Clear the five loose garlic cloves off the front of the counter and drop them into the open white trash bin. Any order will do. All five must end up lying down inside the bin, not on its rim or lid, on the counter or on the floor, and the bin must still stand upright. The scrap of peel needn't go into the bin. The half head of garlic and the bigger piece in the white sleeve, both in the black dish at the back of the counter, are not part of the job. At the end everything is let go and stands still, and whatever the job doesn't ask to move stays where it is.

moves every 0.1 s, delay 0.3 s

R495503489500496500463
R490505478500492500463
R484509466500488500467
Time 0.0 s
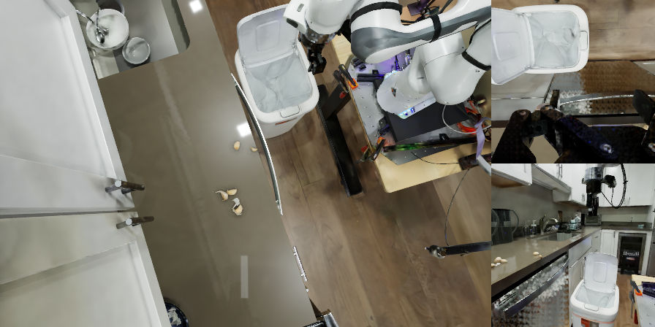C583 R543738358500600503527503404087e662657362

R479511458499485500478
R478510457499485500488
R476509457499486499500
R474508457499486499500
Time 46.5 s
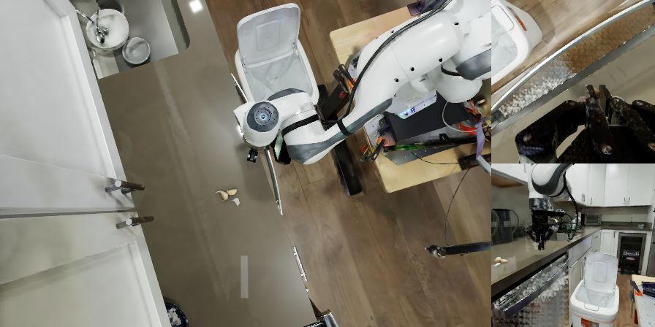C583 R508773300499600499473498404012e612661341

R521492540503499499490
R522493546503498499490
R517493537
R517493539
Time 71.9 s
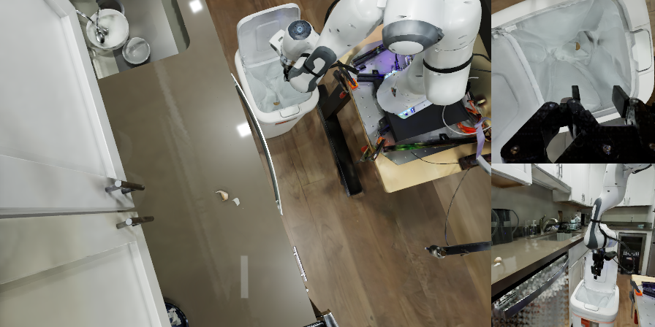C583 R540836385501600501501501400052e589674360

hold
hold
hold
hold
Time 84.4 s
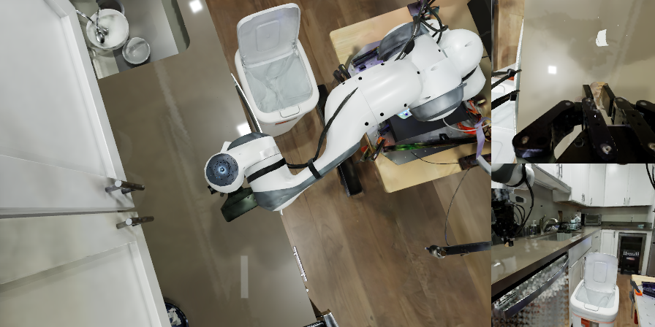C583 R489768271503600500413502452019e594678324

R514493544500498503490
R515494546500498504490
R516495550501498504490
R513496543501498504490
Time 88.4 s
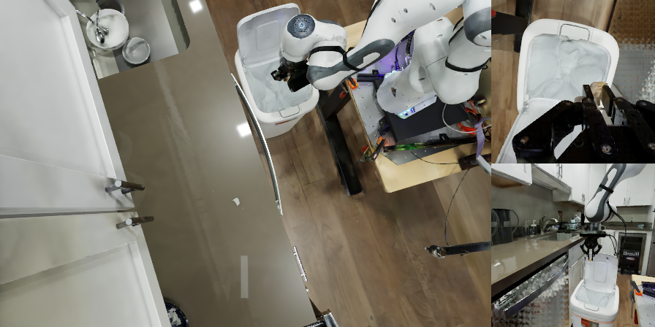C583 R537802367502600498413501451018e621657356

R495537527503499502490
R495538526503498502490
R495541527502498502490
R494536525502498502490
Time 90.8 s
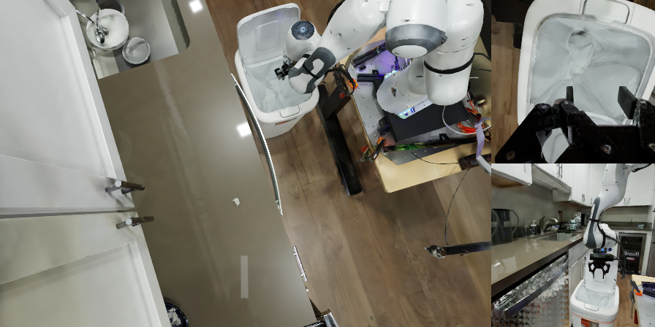C583 R543836383501600499413501451063e590673358

R500501503
hold
hold
R501498500
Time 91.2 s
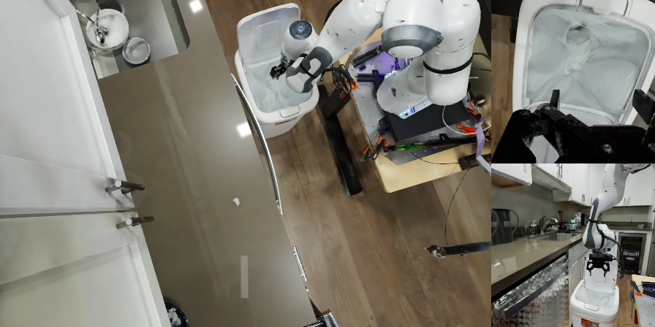C583 R541837385500600500413500450087e589674358

R501498500
R501498499
R501498498
R501498498
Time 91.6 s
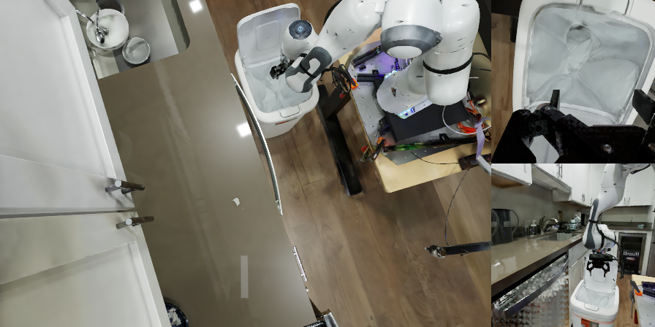C583 R541837385500600500413500450087e588674358

R501498498
R501499498
R501499499
R501499499
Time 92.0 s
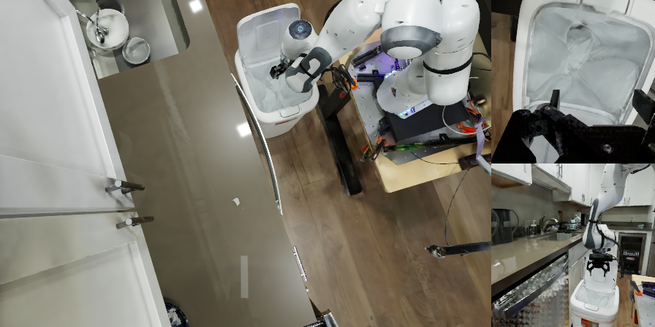C583 R541837385500600501414501450087e589674358

R502499499
R502499499
R502499499
R502499499
R501499499
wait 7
R500476500
R500451501
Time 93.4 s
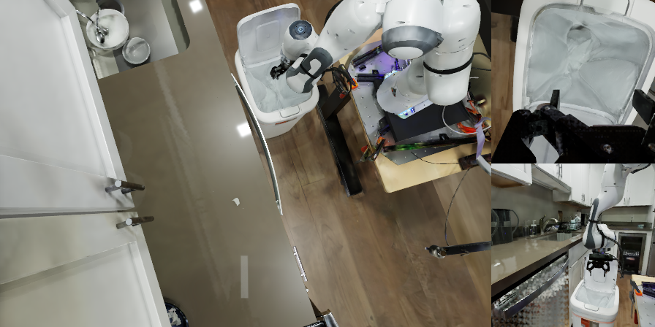C583 R541837385501600500414501449087e589674357

R500429499
R500415494
R502435490498501502500
R504460489497501502500
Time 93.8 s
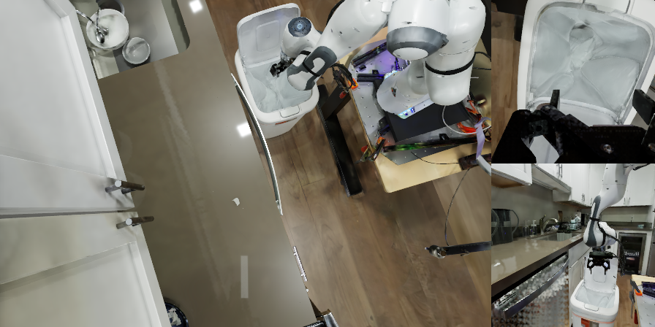C583 R541831387502600502414503449087e593671356

R504484492
R503498496
R500502499
R497502499
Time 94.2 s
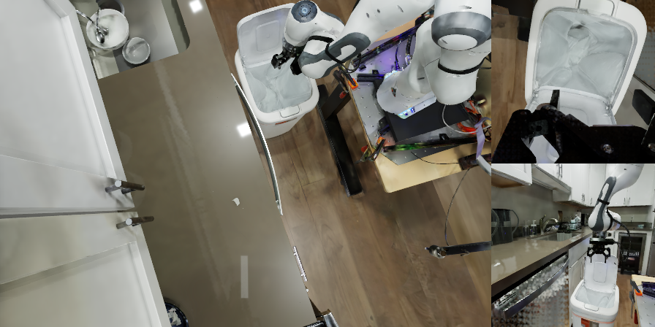C583 R541812385501600499413500450087e611660356

R496502500
R496501502
R496501503
R496501504
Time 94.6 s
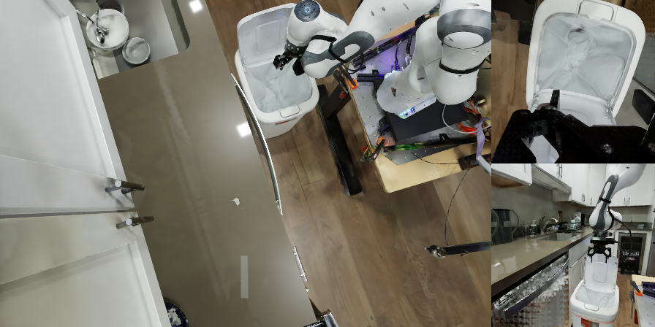C583 R542812384501600499413500450087e613660357

R496501503
R496501503
R497501502
R498501501
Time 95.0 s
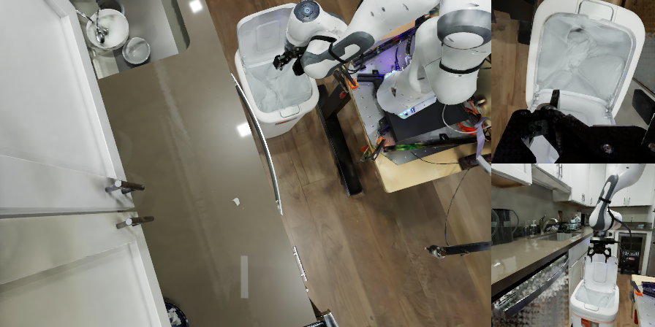C583 R542812384501600499413500450087e613660356

hold
hold
hold
hold
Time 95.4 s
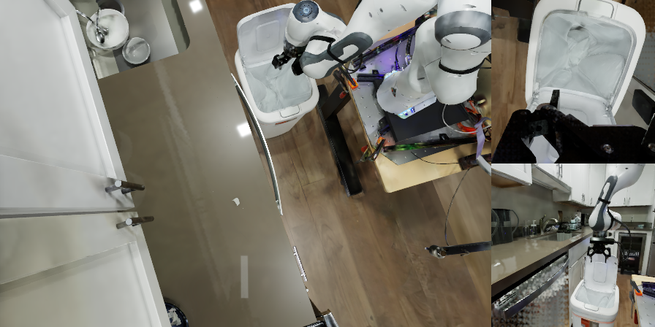C583 R541812385501600500413501450087e612660356

hold
hold
hold
hold
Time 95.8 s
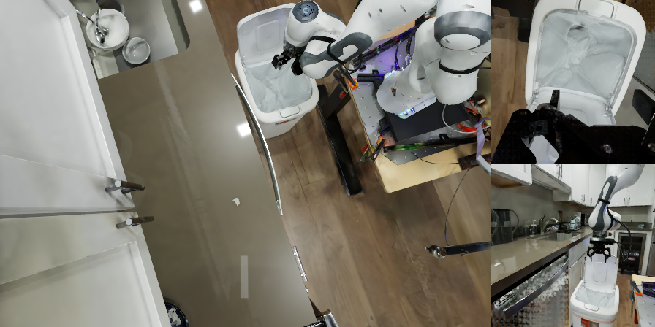C583 R541812385501600500413501450087e612660356

hold
hold
hold
hold
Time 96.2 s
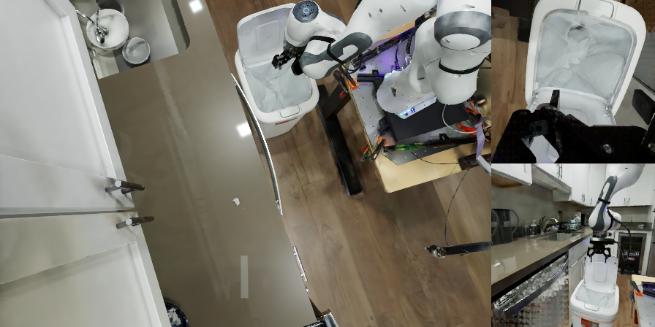C583 R541812385501600500413501450087e612660356

hold
hold
hold
hold
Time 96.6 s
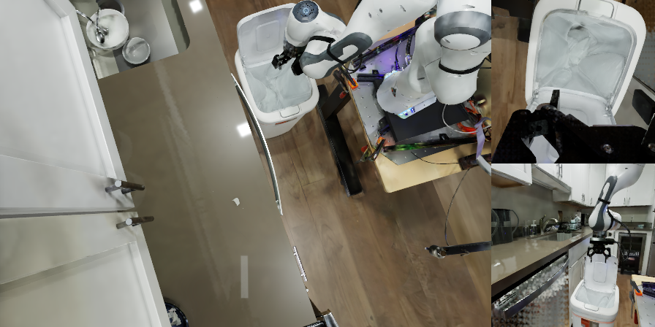C583 R541812385501600500413501450087e612660356

done
